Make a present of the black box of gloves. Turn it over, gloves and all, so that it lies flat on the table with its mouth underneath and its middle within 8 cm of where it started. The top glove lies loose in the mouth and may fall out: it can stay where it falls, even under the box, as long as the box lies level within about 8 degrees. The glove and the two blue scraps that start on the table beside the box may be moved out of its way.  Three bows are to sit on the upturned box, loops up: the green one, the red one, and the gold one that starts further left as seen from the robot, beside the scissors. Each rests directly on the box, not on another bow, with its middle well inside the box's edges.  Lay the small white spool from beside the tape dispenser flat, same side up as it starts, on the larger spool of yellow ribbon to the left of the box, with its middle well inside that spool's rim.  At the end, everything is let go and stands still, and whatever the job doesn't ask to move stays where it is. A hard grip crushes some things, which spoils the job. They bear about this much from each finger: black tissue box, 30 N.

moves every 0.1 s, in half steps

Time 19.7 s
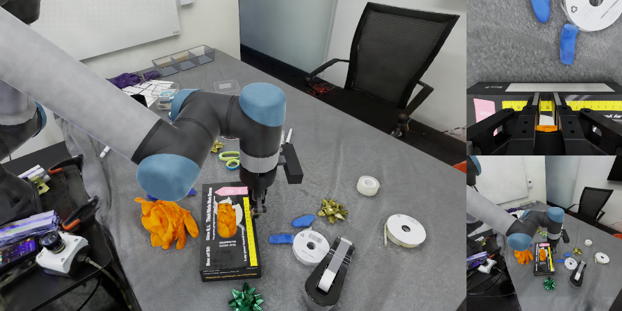C542 R513633346495600499506500400015

R499524498
R500524500
R500520500
R500518500
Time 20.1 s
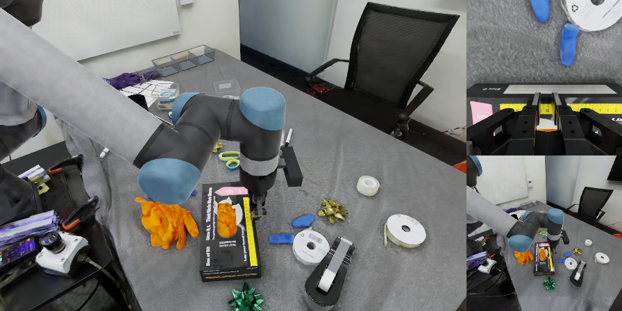C542 R513634346495600499506500400015

R500516500
R500514500
R500512500
R498510501
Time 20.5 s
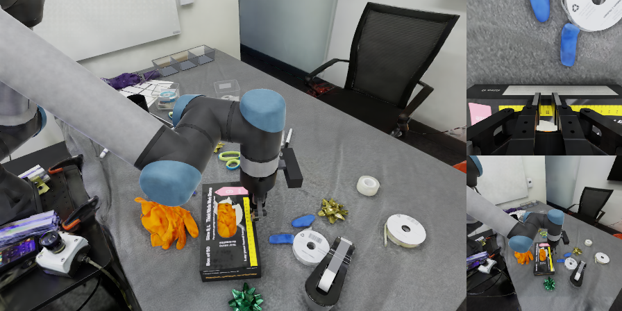C542 R513635346495600499506500400015

R498508501
R500506500
R500504500
R498504501
R498504501
hold
R500504500
hold
R503504500
R504504499
R507504500
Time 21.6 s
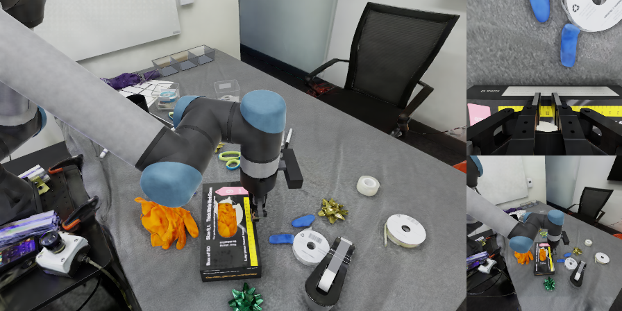C542 R513636346495600499506500400015

R508504501
R511504502
R511504502
R514504502
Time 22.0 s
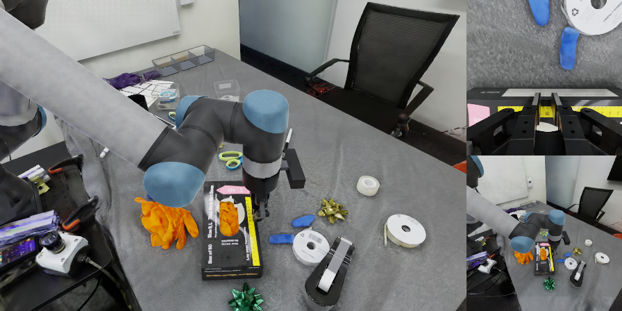C542 R514636346495600499506500400015

R516504501
R518506502
R520506503
R521508502
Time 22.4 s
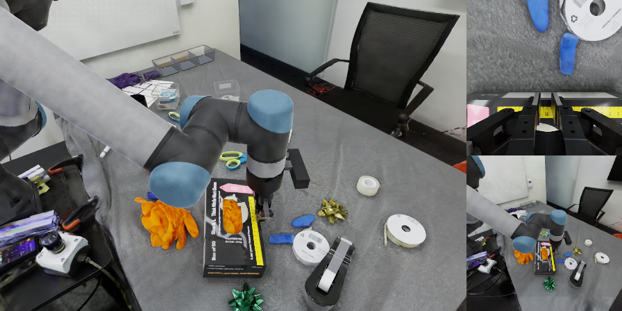C542 R517636346495600499506500400015

R520510503
R520510503
R521512505
R521514505
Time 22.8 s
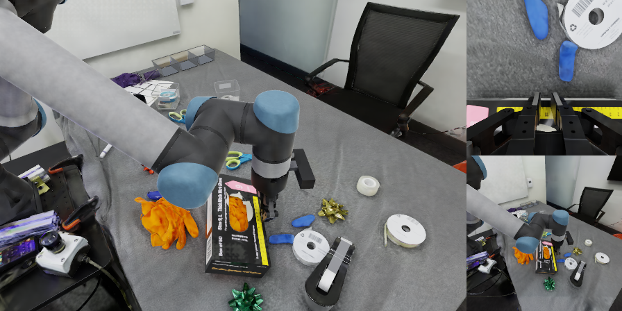C542 R519636346495600499506500400015

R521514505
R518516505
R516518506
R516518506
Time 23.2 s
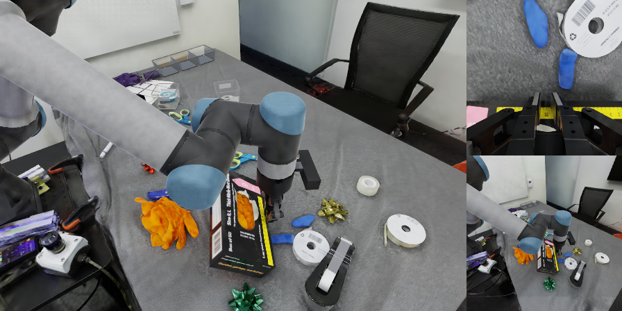C542 R522637346496600499506499400015

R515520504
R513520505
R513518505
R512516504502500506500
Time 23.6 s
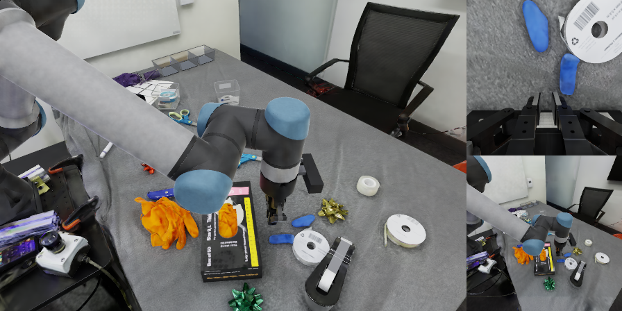C542 R523640346495600499506500400015

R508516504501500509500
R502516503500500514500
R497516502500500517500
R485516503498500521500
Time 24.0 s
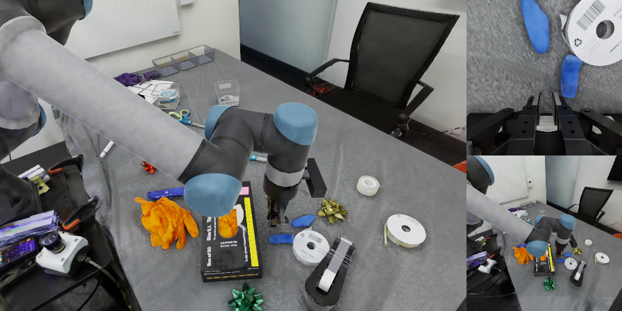C542 R524642346490600500506500400015

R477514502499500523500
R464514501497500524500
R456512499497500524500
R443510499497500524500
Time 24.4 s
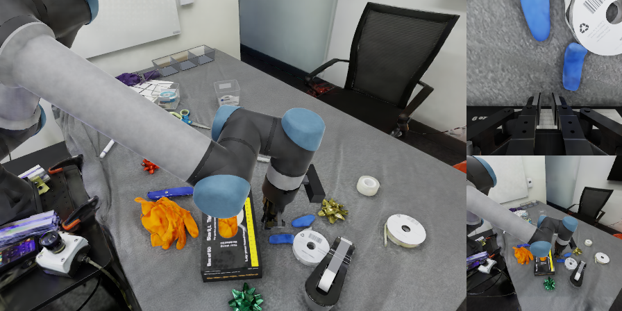C542 R519645346480598499505500400015

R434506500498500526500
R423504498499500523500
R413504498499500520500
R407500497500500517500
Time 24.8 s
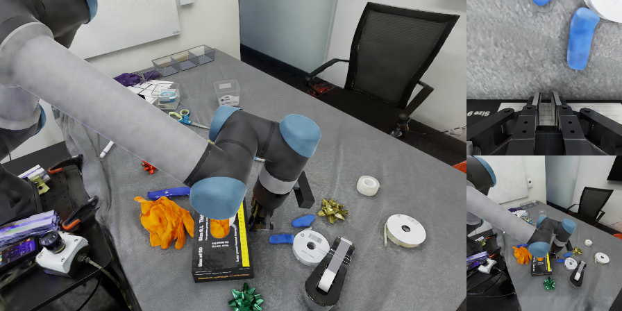C542 R510646346470595499506500400015

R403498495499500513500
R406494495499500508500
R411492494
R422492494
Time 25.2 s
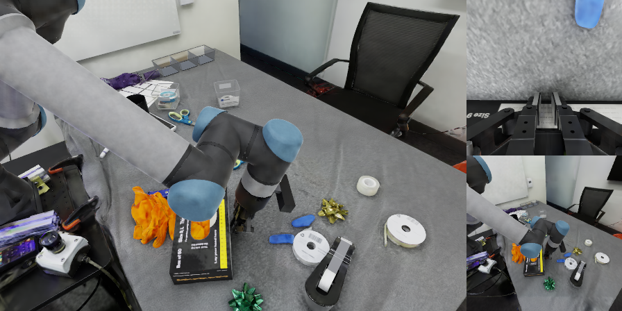C542 R499647346466594499506501400015

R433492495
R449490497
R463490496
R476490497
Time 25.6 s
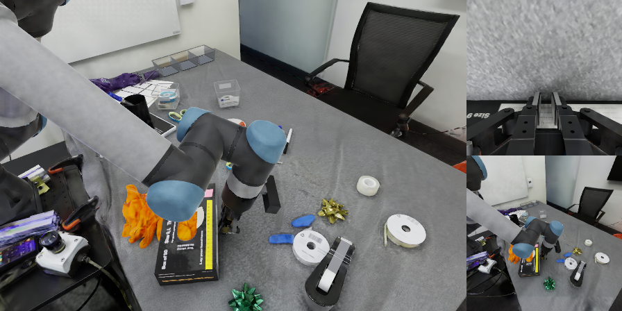C542 R492647345465594498505500400015

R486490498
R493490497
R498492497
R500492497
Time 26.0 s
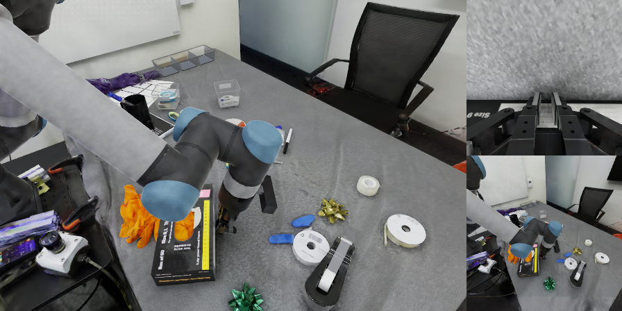C542 R491647345465594498505500400015

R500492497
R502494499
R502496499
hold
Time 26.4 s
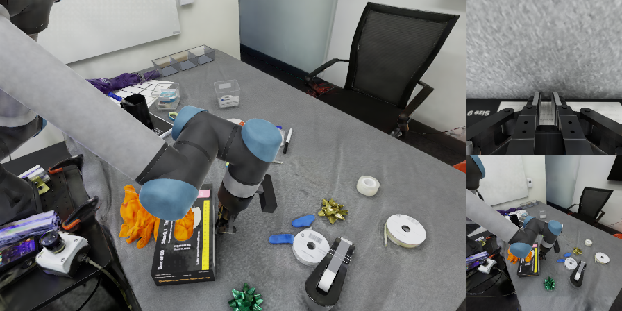C542 R491646345466594498506500400015

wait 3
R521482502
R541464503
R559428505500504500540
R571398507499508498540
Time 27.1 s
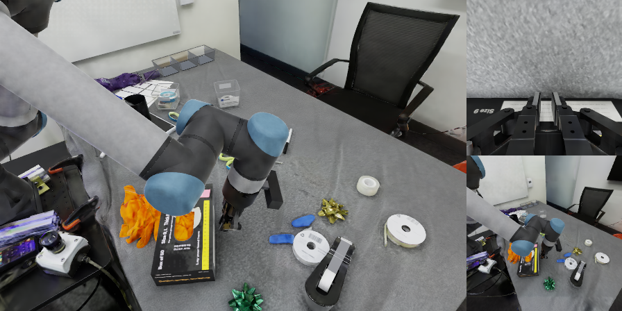C542 R495641345466594498505500400015

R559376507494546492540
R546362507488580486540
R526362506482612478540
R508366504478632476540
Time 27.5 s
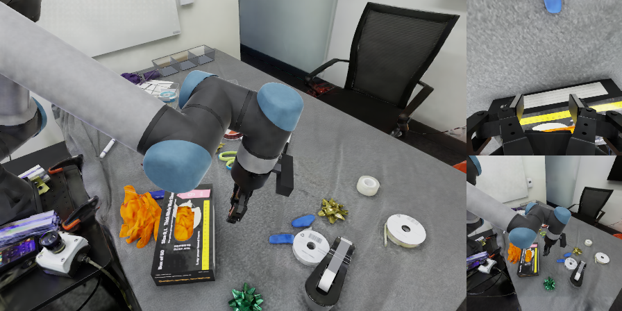C542 R500626345471596503478496403054

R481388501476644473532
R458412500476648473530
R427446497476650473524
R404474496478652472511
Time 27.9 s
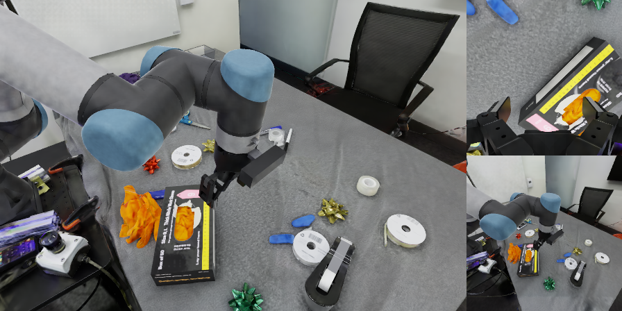C542 R498615345483598506431492428083

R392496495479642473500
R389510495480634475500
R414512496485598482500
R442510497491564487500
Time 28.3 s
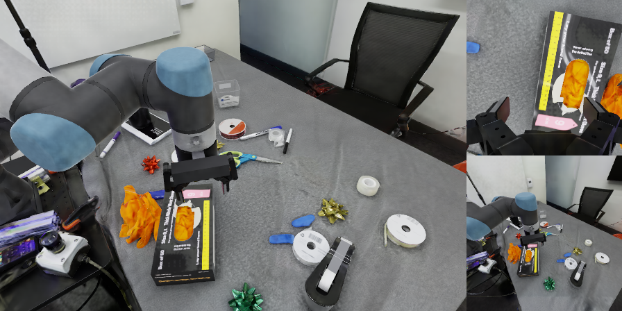C542 R484615344497600502402498483085

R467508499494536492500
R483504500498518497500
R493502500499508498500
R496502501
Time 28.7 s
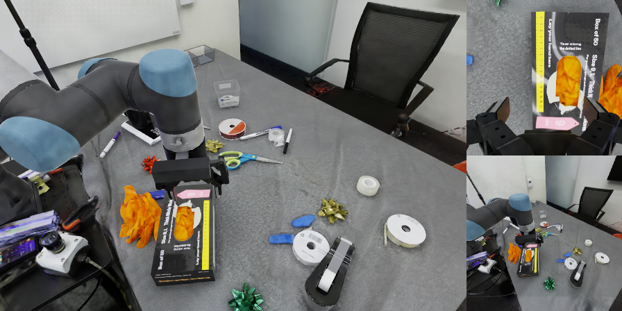C542 R481615344500600500400500494085

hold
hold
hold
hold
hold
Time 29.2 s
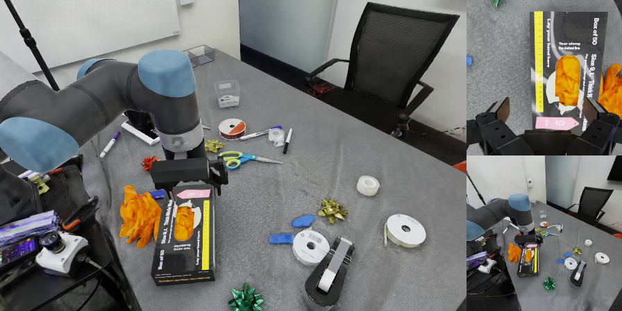C542 R481615344500600500400500495085

R510512500501464502460
R516526501501428502460
R523538501502394503460
R528548502502372503490
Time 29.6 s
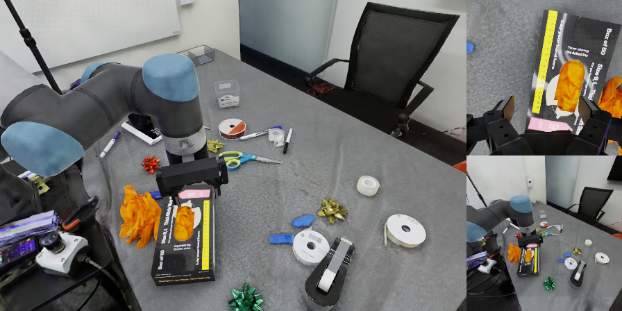C542 R481617344499600501403499477074

R529554504503360505460
R529558504505354504460
R527558503505352504469
R524558503505352504470
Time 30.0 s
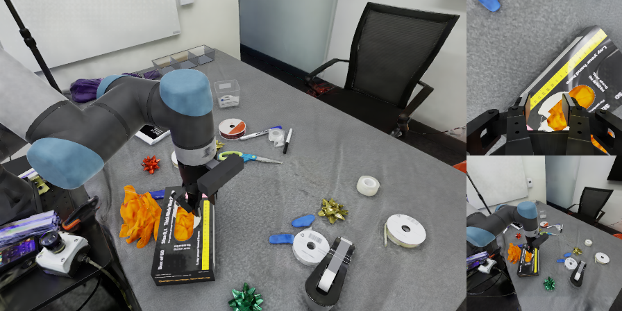C542 R485624344497600501437499422032

R518558502505350504477
R514556502503350505489
R511544502502386503500
R507530503501422502500
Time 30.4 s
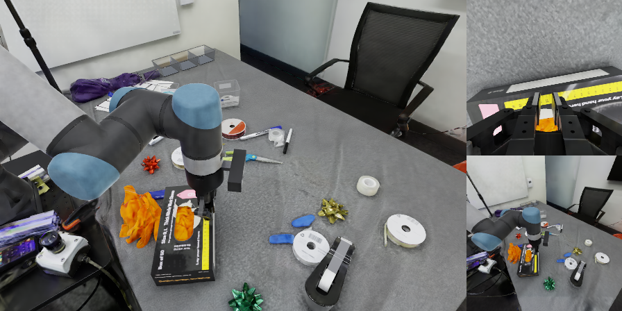C542 R486630344495600500491500400015

R507518503501456502500
R504510502500478500500
R504508502500490500500
R504506502
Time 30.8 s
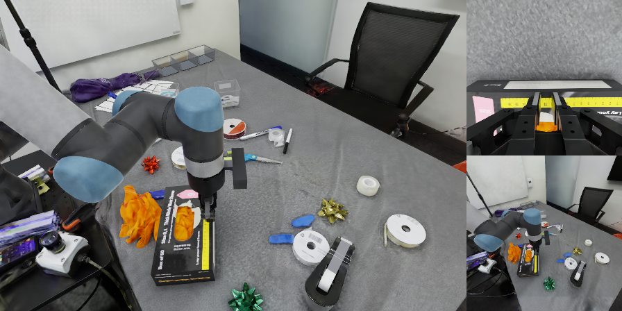C542 R487632344495600500505500400015

R502504503
R501502502
hold
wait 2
R503506500
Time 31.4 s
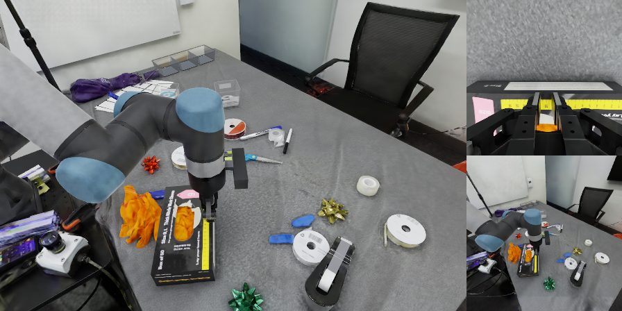C542 R487632344495600500506500400015

R504514502
R504518502
R501522502
R501518502
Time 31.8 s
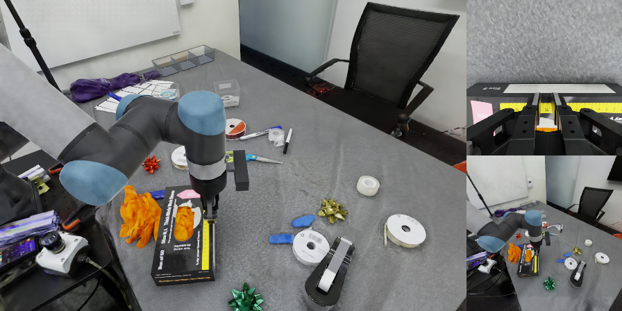C542 R487634345495600500505500400015

R500516500
R498514501
R496512501
R496510501
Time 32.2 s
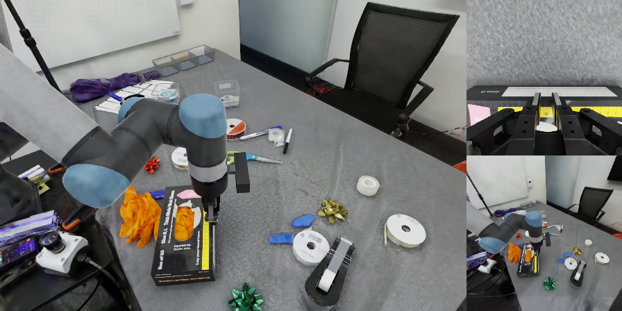C542 R488635345495600500505500400015

R494508502
R494506502
R494504502
R494504502
R494504502
R494504502
R494504502
R494504502
R494504502
R497504502
R498504501
R500504503
R501504502
R504504502
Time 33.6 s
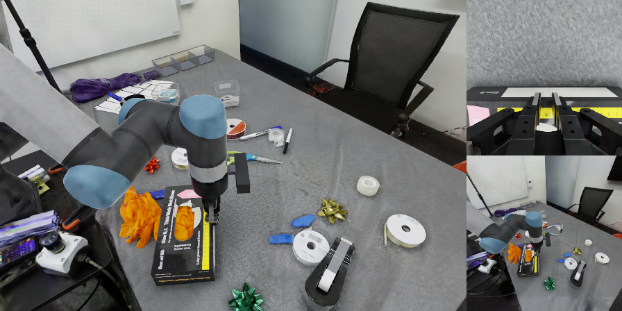C542 R488636345495600499505500400015

R506504501
R506504501
R504504502
R504504502
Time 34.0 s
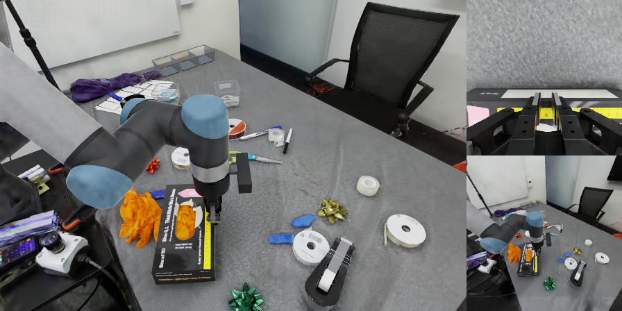C542 R489636345495600499505500400015

R501504502
R500504503
R498504501
R498504501
R498504501
R498504501
R498504501
R500504503
R501504502
